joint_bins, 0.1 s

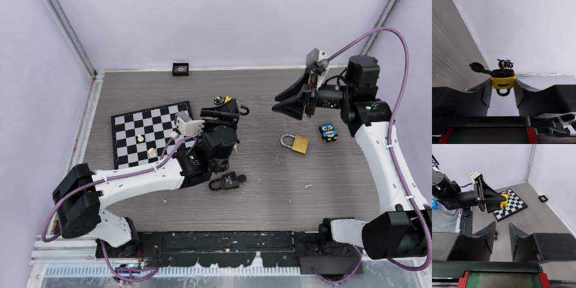R joints 2 72 72 -23 -72 -17, 291 -134 355, 25 96 -12, 96 -26 -8, 33. L joints -63 85 59 12 -63 -90, 315 -8 298, 99 2 -11, 11 -20 97, 44. Camera -172 12 953, 49 2 -87, 0 -100 -3

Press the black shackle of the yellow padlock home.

134 129 127 136 135 133 96 128 129 128 130 128 129 0
